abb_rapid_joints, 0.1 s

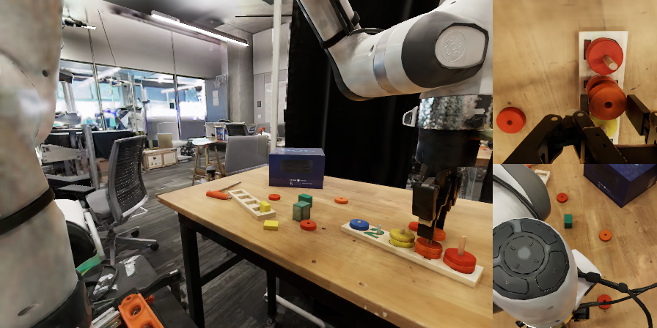R joints -9 17 -15 -121 7 136 -113, 530 -230 61, 0 0 -100, -99 10 0, 37. Camera 64 -299 254, 62 75 -21, 77 -64 -2
MoveAbsJ [-8.9,16.6,-15.1,-120.5,7.0,135.6,-112.8], vmax, fine, tool0;
g_MoveTo 37.1;

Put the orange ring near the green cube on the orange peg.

MoveAbsJ [-9.1,17.5,-14.9,-120.1,7.4,135.9,-113.2], vmax, fine, tool0;
g_MoveTo 0.5;
